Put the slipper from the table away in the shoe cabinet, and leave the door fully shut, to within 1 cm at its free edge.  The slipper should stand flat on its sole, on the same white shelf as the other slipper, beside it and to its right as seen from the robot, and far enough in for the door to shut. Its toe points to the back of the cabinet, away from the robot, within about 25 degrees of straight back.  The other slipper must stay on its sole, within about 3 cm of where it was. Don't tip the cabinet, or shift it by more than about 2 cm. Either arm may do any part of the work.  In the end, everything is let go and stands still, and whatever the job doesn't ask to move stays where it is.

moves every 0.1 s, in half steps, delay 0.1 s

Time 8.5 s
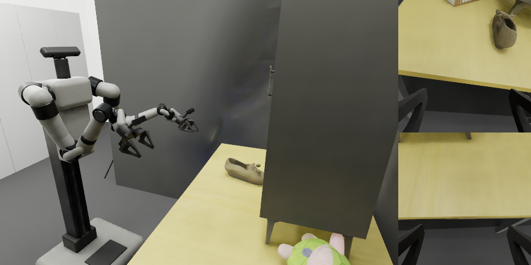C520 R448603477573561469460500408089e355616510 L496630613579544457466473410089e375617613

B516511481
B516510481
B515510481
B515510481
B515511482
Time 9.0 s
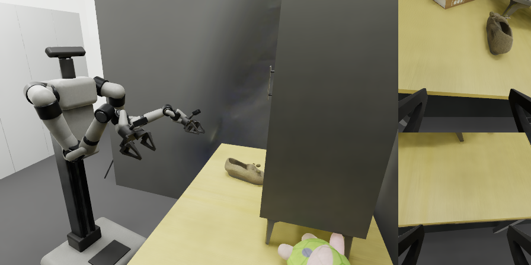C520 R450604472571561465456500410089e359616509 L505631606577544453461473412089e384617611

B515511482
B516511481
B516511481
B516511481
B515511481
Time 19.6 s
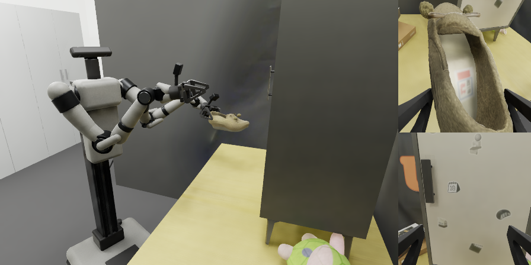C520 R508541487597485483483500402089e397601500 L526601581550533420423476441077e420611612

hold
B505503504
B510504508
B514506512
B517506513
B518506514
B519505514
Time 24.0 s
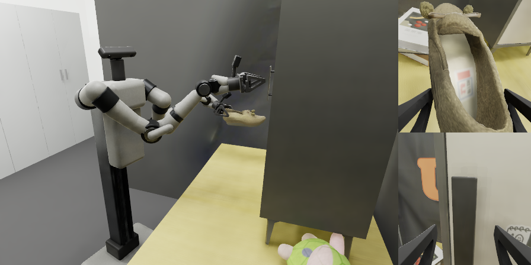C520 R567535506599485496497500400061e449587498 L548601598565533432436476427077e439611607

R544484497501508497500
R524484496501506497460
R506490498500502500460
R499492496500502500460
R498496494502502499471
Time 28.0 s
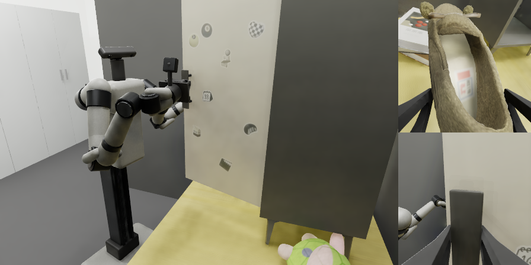C520 R488533472535484592593500464030e410597450 L548601599565533432436476427077e438611608

R496498483498496501490
R495498482498496501490
R494498485
R498496489e483484485
R499496491e484486487
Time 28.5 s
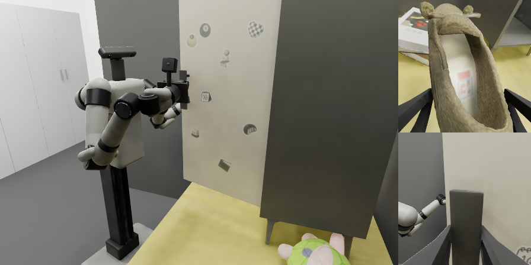C520 R486533469532484593595500468030e408595447 L548601599566533432436476427077e438611608

R503498493
R504498495
R504498495
R502498496
R502498496
R502498496
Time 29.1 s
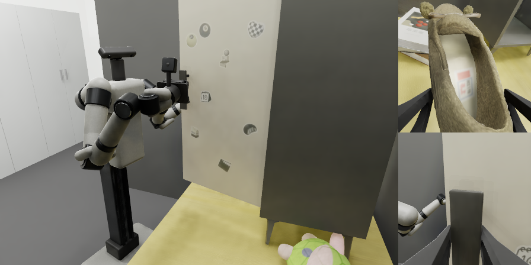C520 R486533469532484594595500468030e407594446 L548601599566533432437476427076e438611608

R502498496
R502498496
R502498496
R502498496
R502498496
R502498496 L495490472500508500490
R502498496 L493480442498516501490
R502498496 L489474419498522501490
R502498496 L493478442500516500490
R502496496 L492476445499516498490
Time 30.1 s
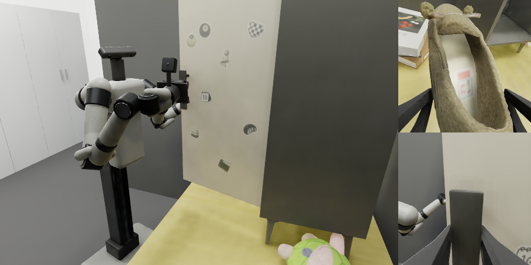C520 R486533469532485594595500468030e407593446 L547599590560534427431476432076e439610608

R502498496 L491476436497518499490
R502498496 L489468416499524498490
R502498496 L494474444499516498490
R502496496 L492476445500516500490
R502498496 L489478437498518501490
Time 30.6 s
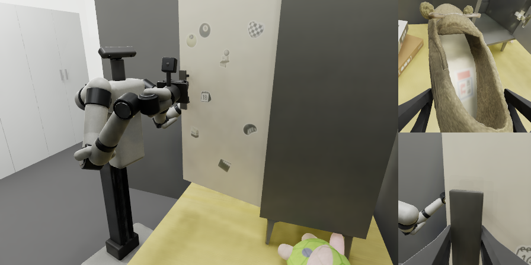C520 R486533469532485594595500468030e407593446 L545595577550533420423476441076e442610608

R502496496 L487468417499524498490
R503498498 L490474446499516498490
R502498496 L491476448499514498490
R502498496 L489476437500518500490
R502498496 L487470420499522498490e534482508
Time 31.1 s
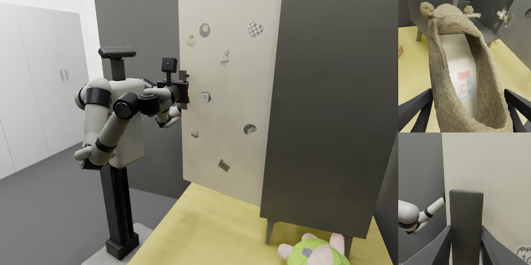C520 R486533469532485594595500468030e407593446 L543592563539532414415475453076e447609608

R502498496 L491474448501514497490
R502496496 L494480451502512499490
R502498496 L493478440500516500490
R502498496 L488470421499522498490
R502498496 L494474451501514497490
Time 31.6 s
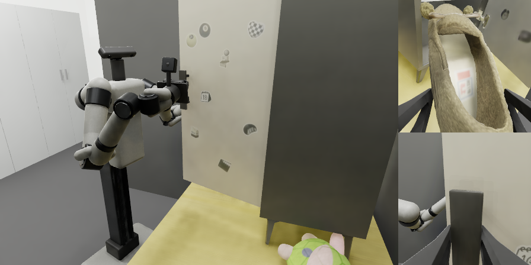C520 R486533469532485594595500468030e407593446 L540587547524531408409475467076e454606608

R502498496 L495476453502512499490
R502498496 L493476440502514499490
R503496498 L487470424501520497490
R502498496 L492474452501514497490e531474506
R502498496 L498476453501510497490e534472504
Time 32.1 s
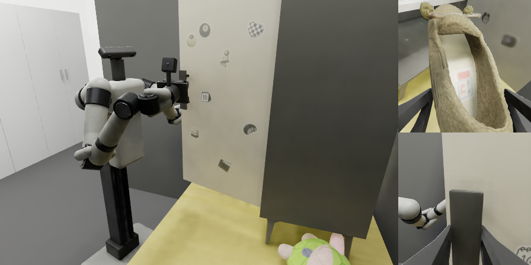C520 R486533469532485594595500468030e407593446 L538583534513531406406475479076e462603607

R502498496 L501478441501510497490
R502496496 L500472428499512498490
R502498496 L504472459499506498490
R502498496 L511474459
R502498496 L516480446
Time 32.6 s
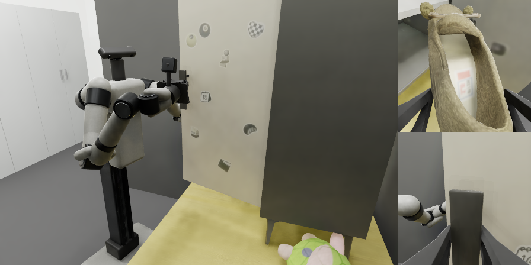C520 R486533469532485594595500468030e406593446 L537579519504531405404475488076e472598604

R502496496 L512476429
R502498496 L524470436502492499490
R502498496 L531472436502486499490e544482454
R502498496 L533472434502484499490
R502498496 L520478462500492500490
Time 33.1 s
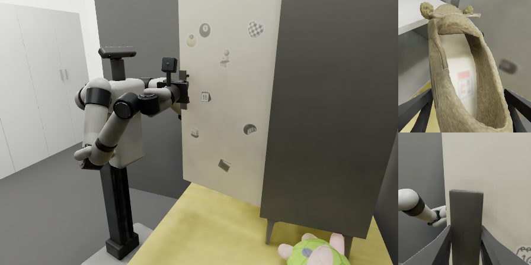C520 R486533469532485594595500468030e406593446 L542576502509533406405475482076e481595595

R502498496 L522478461500488500490
R502498496 L537486451501478502490
R502498496 L536482432501476502490
R503496498 L525478459500484500490
R502498496 L528476459500484500490
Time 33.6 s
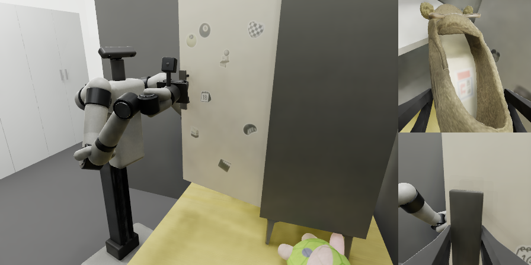C520 R486533469532485594595500468030e406593446 L548574490520534408408473470076e487595581

R502498496 L537484448503478501490
R502498496 L536484432502476503490
R502498496 L520478455500484500490e514484452
R502498496 L524478457500484500490e512480453
R502498496 L536482449503478501490
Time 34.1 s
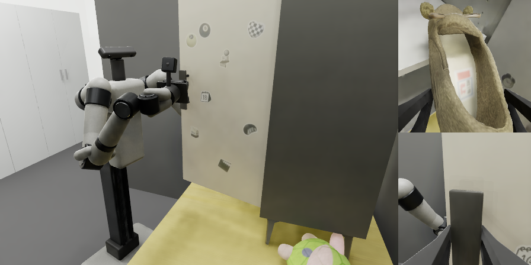C520 R486533469532485594595500468030e406593446 L555572478535537414415473454076e490594566

R502498496 L540480434501474502490
R502496496 L519474449497486499490
R502496496 L525474454499484498490
R502498496 L535480448503478501490e490474410
R502498496 L536478432503476501490e483464393
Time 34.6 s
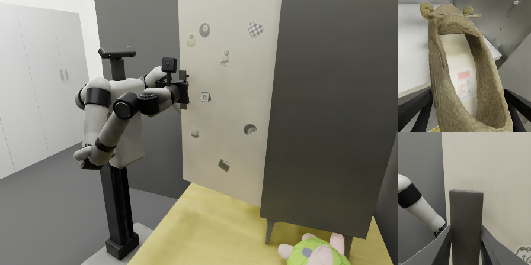C520 R486533469532485594595500468030e406593446 L564571467549540423426473439076e490589552

R502498496 L511474444498488501490
R502498496 L523474456500486500490
R502498496 L546484457503476501490
R502498496 L542486455501478502490e484450426
R502498496 L536478464497484499490e481452433
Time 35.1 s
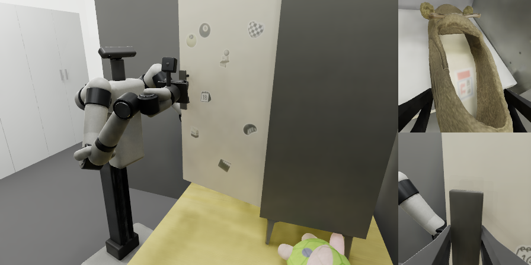C520 R486533469532485594595500468030e406593446 L573571455561544434438474426076e488581535

R502498496 L535480469496486501490
R502498496 L530488473498490501490
R502496496 L525486483499490498490
R502498496 L519482492501492497490e488470472
R502498496 L510490493e483480471
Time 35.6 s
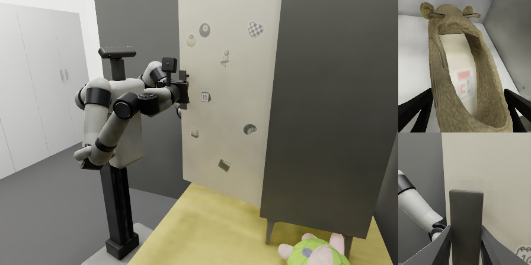C520 R486533469532485594595500468030e406593446 L582571451568544441448473419076e486572525

R502498496 L502496484497500499490
R502498496 L499504484
R502496496 L502498492
R501496497 L504496499e487494485
R502498496 L502498499e485496481
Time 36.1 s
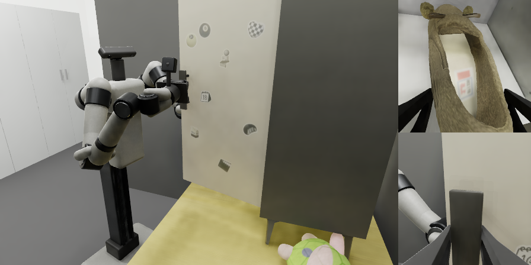C520 R486533469532485594595500468030e406593446 L583573450569544443449473418076e484570522

R502498496 L496502493
R502496496 L494502492
R502498496 L496498493
R502498496 L497492495
R502498496 L497492495
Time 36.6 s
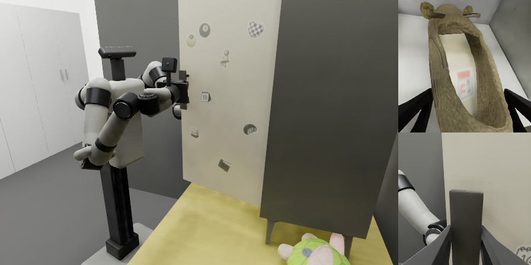C520 R486533469532485594595500468030e406593446 L584574450569543443450473418076e482571520

R502498496 L497492495
R502498496 L498492494
R502498496 L498492494
R502498496 L498496497
R502496496
R502498496 L499496498
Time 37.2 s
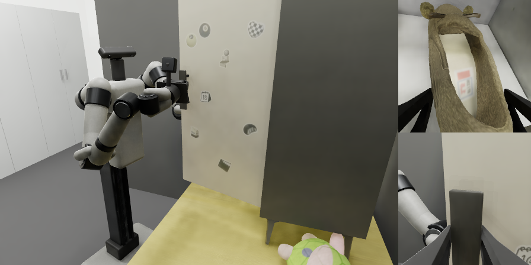C520 R486533469532485594595500468030e406593446 L584574450569543442449472418076e482571520

R502498496 L500494500
R502496496
R502498496
R502498496
R502496496 L500498500500498500514
R502498496 L500498500500500500514
R502498496 L500498500500500500513
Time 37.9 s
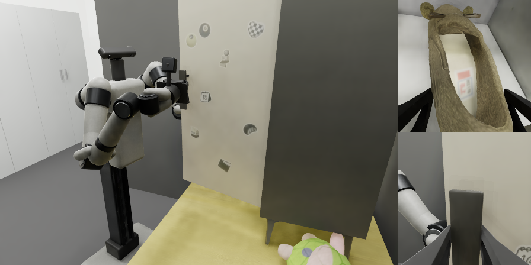C520 R486533469532485594595500468030e406593446 L583574449569543442449472419082e482571520

R502498496 L502498503
R502496496
R503498498
R502498496
R502498496 L477490516
R502498496 L455480530
R502498496 L442482536
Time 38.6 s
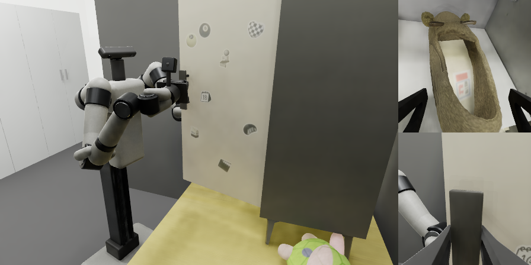C520 R486533469532485594595500468030e406593446 L581569451570540441448473419089e481574520

R502498496 L441496537503498505500
R502498496 L454502550501502502500e469550501
R502498496 L465506560498506497500e478556517
R502498496 L476516557
R502498496 L481524561501506497500
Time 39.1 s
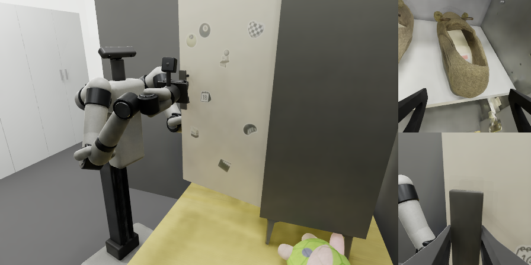C520 R486533469532485594595500468030e406593446 L569565463570538440446473420089e475587521

R502496496 L480518564498510494500
R502498496 L484518573500510493500
R502496496 L490520546501506497500
R502498496 L489516548501504497500
R502498496 L484514559498508494500
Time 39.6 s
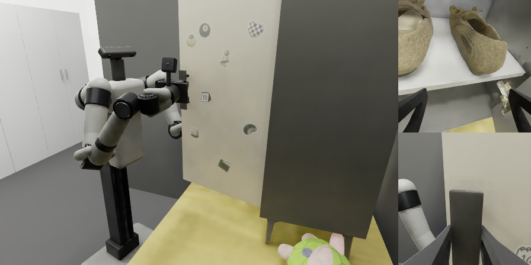C520 R486533469532485594595500468030e406593446 L565568477568534435440475424089e475598533

R501496497 L485516578498508494500
R502498496 L491522552
R503498498 L491512547501506497500
R502498496 L488504557498510494500
R502498496 L493502579499506491500
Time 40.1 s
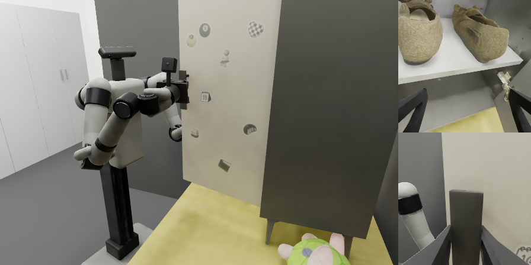C520 R486533469532485594595501468030e406593446 L562569490565528429433476429089e475606544

R502498496 L496504573499506496500
R502498496 L501488567498508494500e511506570
R502498496 L505478564497508492500e513498569
R503498498 L514464575498506489500
R502498496 L524444585494508487500
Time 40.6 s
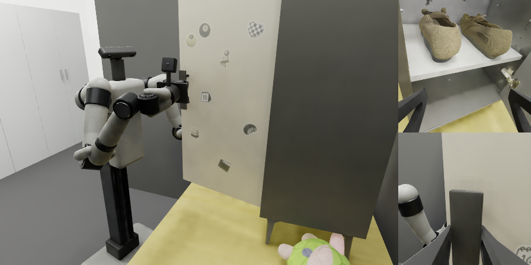C520 R486533469532485594595501468030e406593446 L562566508562521425428478434089e477608560

R502496496 L530436591494508487500
R502498496 L530434588494508487500
R502498496 L529432586493508486500
R502498496 L532434590492508488500e523458574
R502498496 L530434591492508488500e520452573
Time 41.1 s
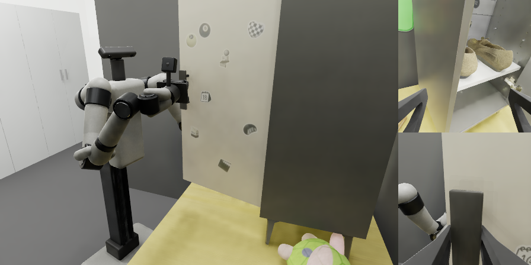C520 R486533469532485594595501468030e406593446 L569551531558509419421483441089e482602575

R502498496 L529430594494508487500
R502498496 L528430592494508487500
R502498496 L530430591492508488500
R502498496 L519454557494504492500
R502496496 L506480520
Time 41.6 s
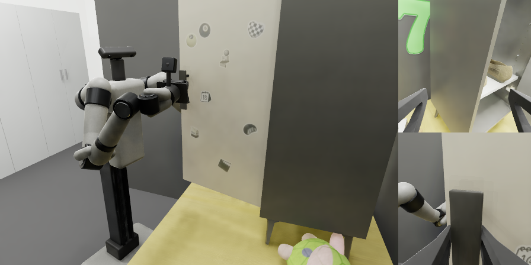C520 R486533469532485594595501468030e406593446 L576536553553499415416487447089e486591588

R501496497 L499496498
R502498496
R502498496
R502498496
R502498496
R503498498
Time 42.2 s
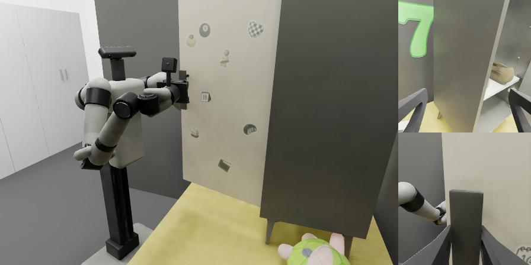C520 R486533469532485594595501468030e407594446 L576534554553498415416488447089e487590590

R501496497
R502498496
R502498496
R502498496
R502498496
R518498524502510499490
R535498549502522499490
R542498559502528499490
R543498553502528499490
R548498552502528499490
R546498551502526499490
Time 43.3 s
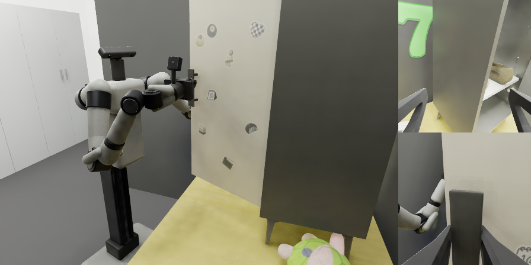C520 R493533479546485587588500453030e410598451 L576534554553498415416488448089e487590590

R547498545502526499490e520512525
R550494546501526497490e520506523
R549494544501524497490
R551496540501526497490
R554496541501526497490
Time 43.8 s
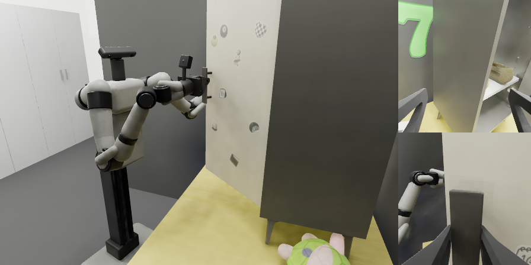C520 R508533493567486573574500433030e418601458 L576534554553498415416488447089e487590590

R552496537501524497490
R555494535502524499490
R559494535502524499490e531484518
R558494533502524499490e532482515
R559496528502524499490
